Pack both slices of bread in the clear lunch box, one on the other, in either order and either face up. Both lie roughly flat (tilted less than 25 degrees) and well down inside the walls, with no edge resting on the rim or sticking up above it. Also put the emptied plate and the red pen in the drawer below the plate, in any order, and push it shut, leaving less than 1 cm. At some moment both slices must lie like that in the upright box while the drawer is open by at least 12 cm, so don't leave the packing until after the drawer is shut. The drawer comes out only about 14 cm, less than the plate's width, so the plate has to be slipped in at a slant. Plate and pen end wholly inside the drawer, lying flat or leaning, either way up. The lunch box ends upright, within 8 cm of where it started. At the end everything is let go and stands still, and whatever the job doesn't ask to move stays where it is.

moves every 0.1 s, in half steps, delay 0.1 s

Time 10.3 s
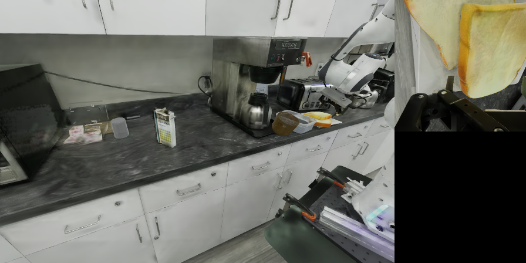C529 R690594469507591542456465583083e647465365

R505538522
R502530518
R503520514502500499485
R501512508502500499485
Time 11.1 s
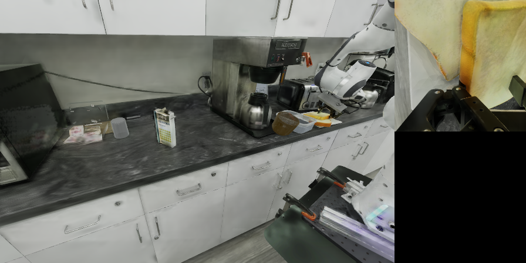C529 R691602473508590542456465583053e649470372

R499474477498498501483
R493478473494498502491
R490472476494498502462
R485468475493498504468
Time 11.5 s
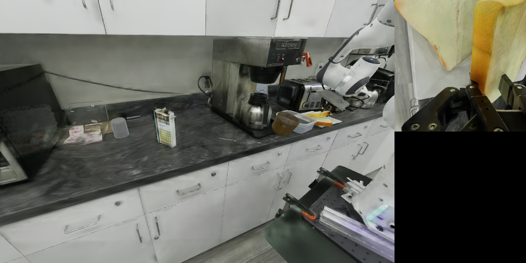C529 R693597474509589544456464582031e649468370

R480462484493500504471
R477460487491500505476
R473462494491500505480
R471464501491500505483
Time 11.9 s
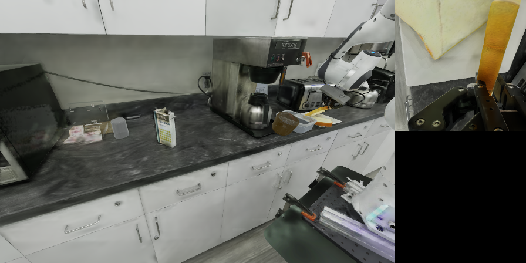C529 R692590476509589545455464582015e647466366

R464442493494484506487
R462420481495468510491
R458404474497456511492
R452392470500448513492
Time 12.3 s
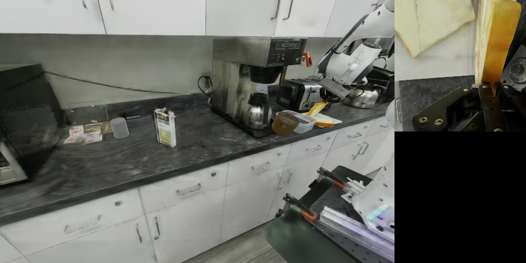C529 R687582478503590544449464578008e645463362

R443406468503446514492
R434426467503444516492
R425452466503444514492
R424470466503444514493
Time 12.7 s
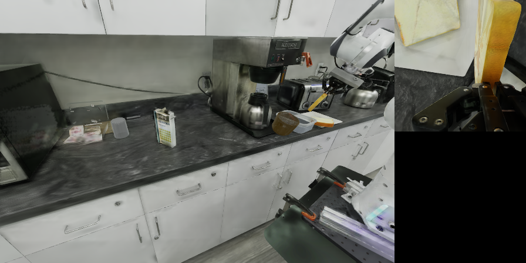C529 R680570475487589544432459561008e645459353

R422484469503444514492
R422490469503444514492
R424494468503444514492
R424494468503444514493
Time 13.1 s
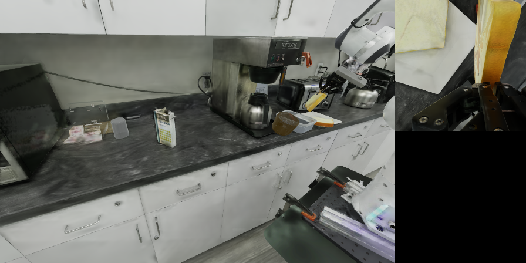C529 R669568472470587540420454540008e645458351

R425494470504444513492
R425496472504444513492
R428498473503444514492
R428502473503444514492
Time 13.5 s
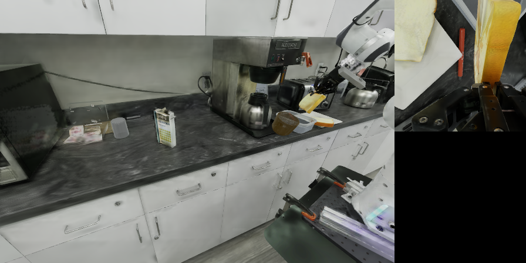C529 R658568468455584531415449514008e645458351

R430504475503444514492
R431506477503444514492
R436506477500448513492
R444504478499454511492
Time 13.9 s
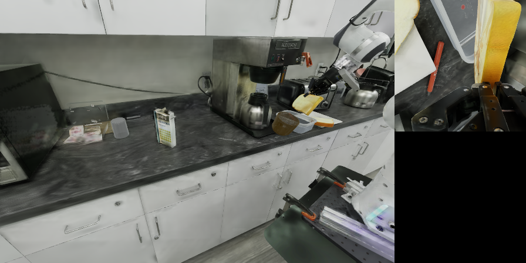C529 R647568465443580519418444489008e646459354

R455504479499460509493
R475502481497472505493
R481502481495476504492
R485502480495478504492
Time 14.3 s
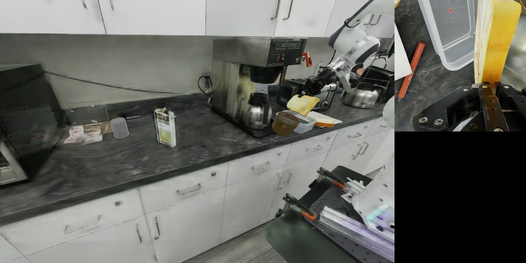C529 R640569464437577512423441474008e646461357

R485502480494478502493
R487502479494478502493
R487502479494480502492
R487502479494480502493
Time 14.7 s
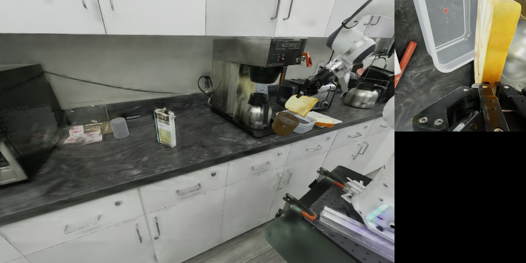C529 R637569463435575507427440467008e647462359

R489502478494482500492
R496502480493486498493
R500502481493490498493
R504500482491492499493
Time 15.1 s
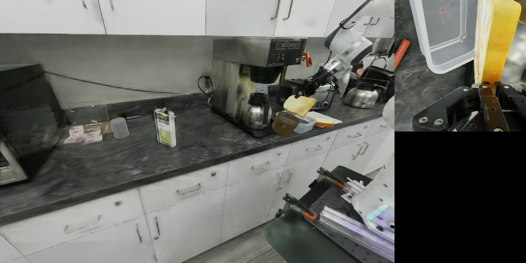C529 R634569463433574503430439462008e647462360

R504500482491494499492
R507500483491494499493
R507500483491494499492
R506500487493496498493
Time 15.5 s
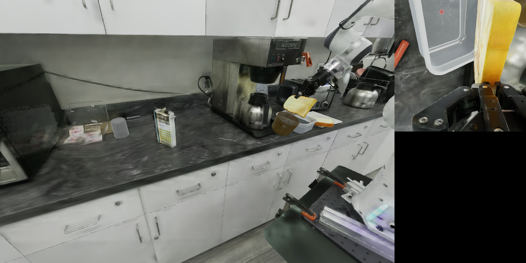C529 R634569462433574501431439461008e647463361

R504500492
R503500495
hold
hold
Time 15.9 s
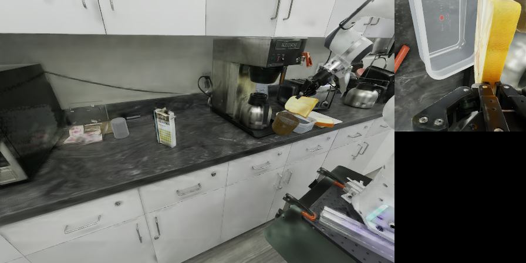C529 R635569461434575498432438461008e647463361

hold
hold
R493528498
R485558494500498500493
R485564494
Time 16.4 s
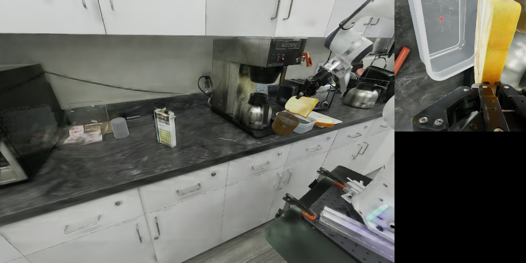C529 R635570460434575498432438462008e647463362

R481582494502496499493
R478592497504496499493
R481570500506496500493
R482558502508498499493
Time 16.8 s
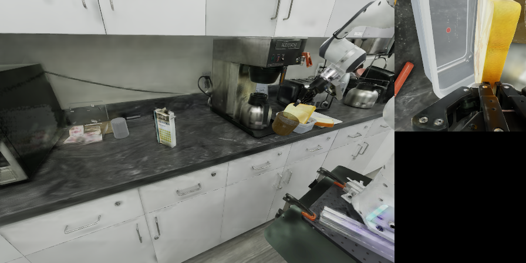C529 R633581459434575494432437463008e648466366

R484548503508500499493
R485536505509502501493
R487528504509502501493
R489518504509502501529
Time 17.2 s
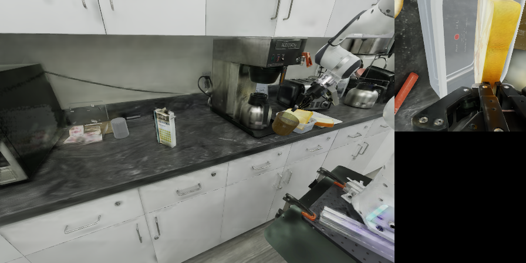C529 R632587458434575492433437462008e648468369

R489512506508502499529
R489508506508502499526
R489508506508502499517
R491506505508504499508
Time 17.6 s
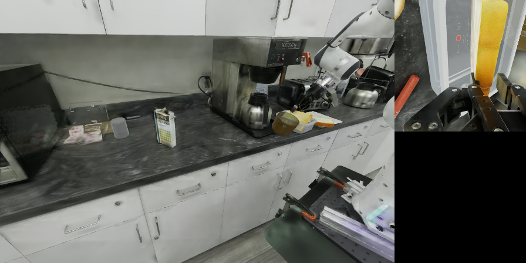C529 R632589458434575493433437462033e648468370

R492506501508502499500
R495502497
R497498497
R499494496
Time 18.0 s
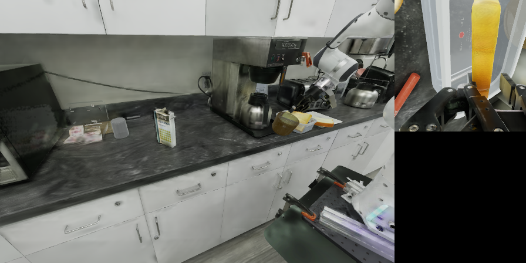C529 R631590459434575495432438460037e648468370

R499492496
R499492498
R499496498
R510482505
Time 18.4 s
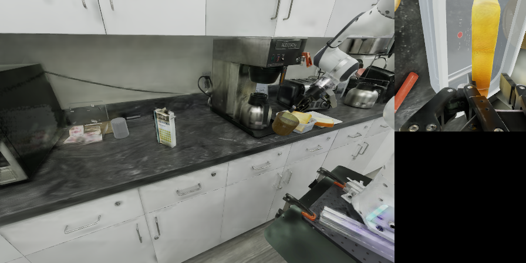C529 R631589459434575496432438460037e648468369

R521470512
R534460514498504501500
R544452513497508499500
R558458496494522496507
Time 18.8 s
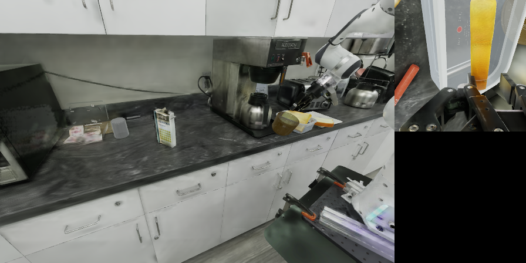C529 R632587460434575498432440459037e647467368

R563466479492536494507
R566474463492546490510
R565480455494552489506
R563482449494554487510
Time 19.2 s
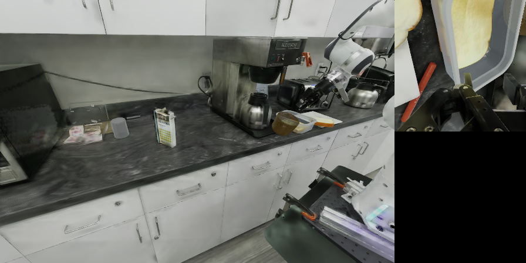C529 R642582459438578509423442472047e647463361

R561484448494556487506
R563486448494558487510
R563488448496558489506
R565494447496558489512
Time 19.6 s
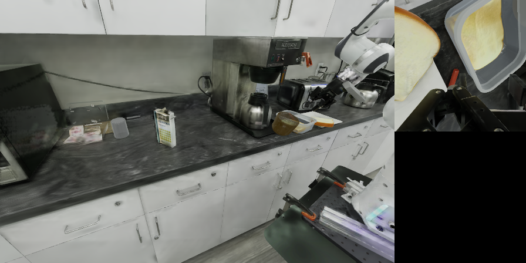C529 R652580453449583523415448495059e645458349

R566498446496556489507
R569502448496556489512
R572506449497556491507
R551504462498540494505
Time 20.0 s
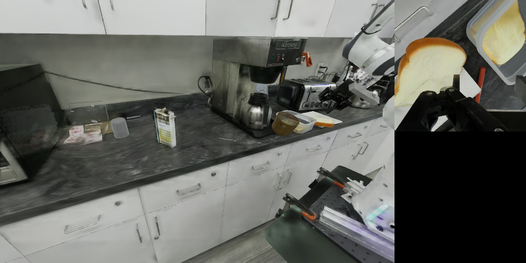C529 R662581446463586535413455519073e643455340

R546508468498538494507
R542510475498538494507
R540512480498536494505
R527518491499530496500
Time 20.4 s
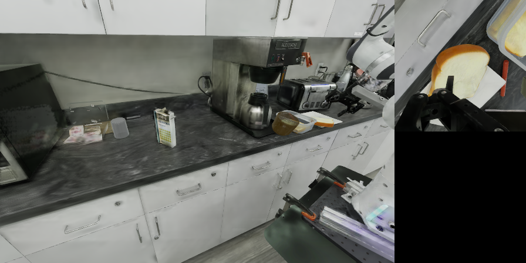C529 R670582441475588541416459536083e641454335

R513522502499524498500
R504524511499520498500
R501524516497516499500
R502526518497514499500
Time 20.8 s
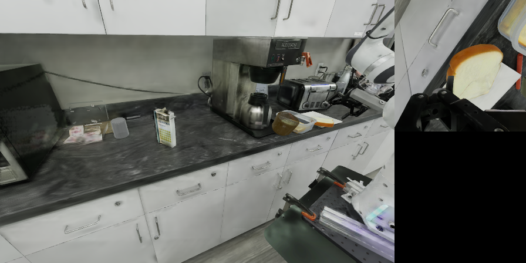C529 R673585439482588545420461546083e641454334

R504530520496512499500
R506532519496512499500
R507530521497512499500
R505524522497508499500
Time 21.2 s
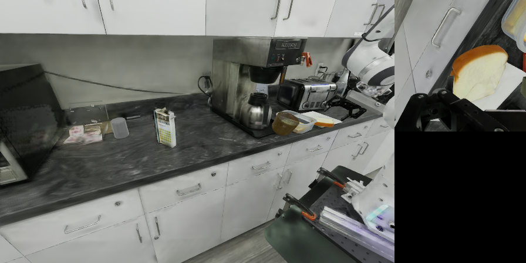C529 R673587439486588545423462551083e641454336

R503518522
R503512522
R505510522
R503508522
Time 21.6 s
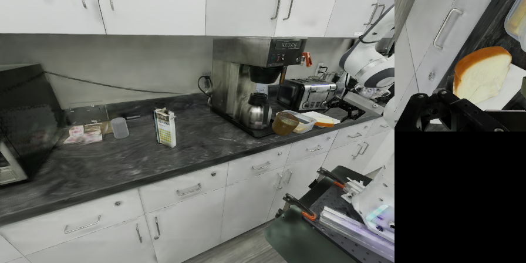C529 R673589439488588545424462553083e641455338

R503508520
R503508516
R503506509
R502502506
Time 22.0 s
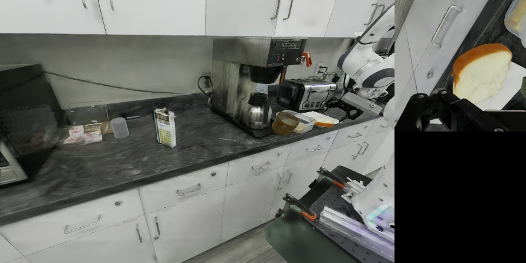C529 R673590441487589545424463553083e642455341

hold
hold
R499496496
R499496496
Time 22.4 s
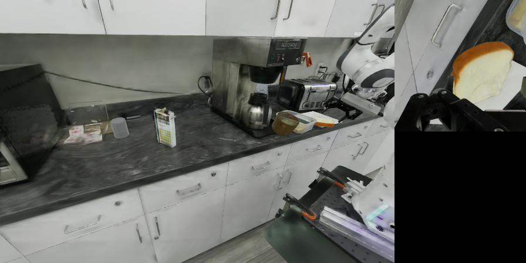C529 R673590442488589544424463553083e642455342

R499496496
R499496496
R499496496
R499496496
R499496496
R499496496
R499498496
R499498496
R498500494
R499500496
hold
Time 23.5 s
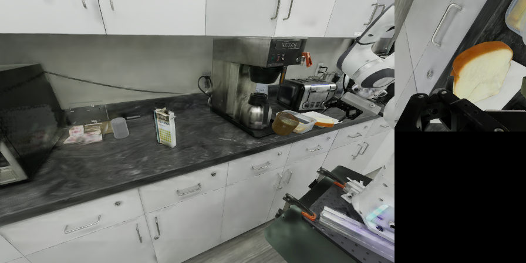C529 R673590442488589545424463553083e642455342

hold
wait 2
R503518508
R505536515500496500500
R508554523500494500500
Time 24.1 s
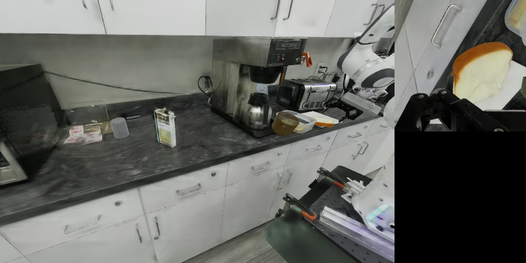C529 R673590442487588545425462554083e642455342

R511568534497492499500
R510568537497492499500
R506562538497494499500
R501556535499494498500
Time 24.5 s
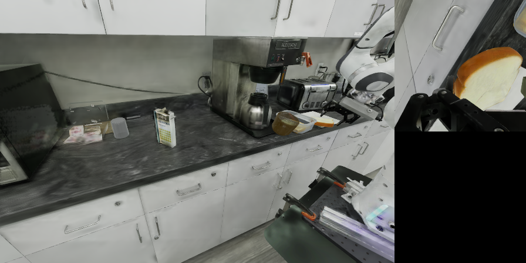C529 R673595443486588545424462553083e643457347

R498550532
R501538527501496497483
R505528522499496496483
R518516509499496496464
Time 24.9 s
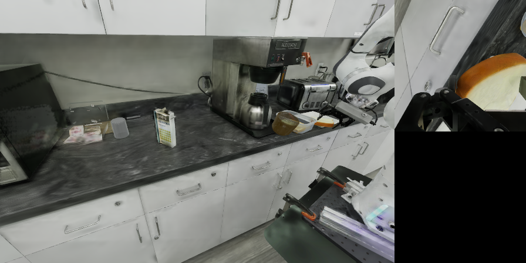C529 R672601445485588545424461552079e644459354

R527508499501496496474
R528500497501496496471
R527492497499496496477
R518482498499494496480
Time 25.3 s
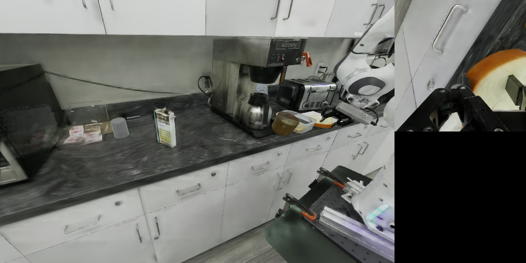C529 R674601445486588545424461553045e645459354

R509478497497494499489
R503476495498496501464
R497474492498498501467
R488470496496498501471
